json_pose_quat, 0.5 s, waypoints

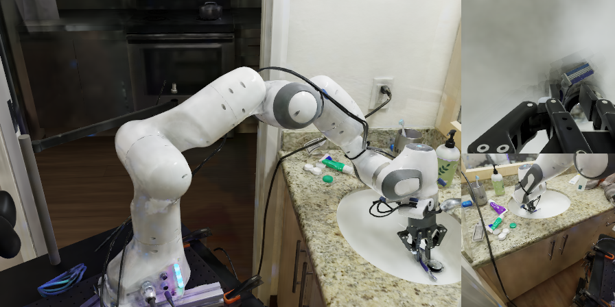R 689 -289 -134, 6 -21 -98, 84 -51 16, 28. Camera -323 -759 733, 50 72 -48, 82 -57 0
{"arm": {"position": [0.689, -0.289, -0.134], "rotation": [0.105, 0.869, 0.483, -0.025], "gripper": 0.028}}

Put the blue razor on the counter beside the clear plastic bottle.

{"arm": {"position": [0.687, -0.283, -0.140], "rotation": [0.098, 0.869, 0.484, -0.022], "gripper": 0.015}}
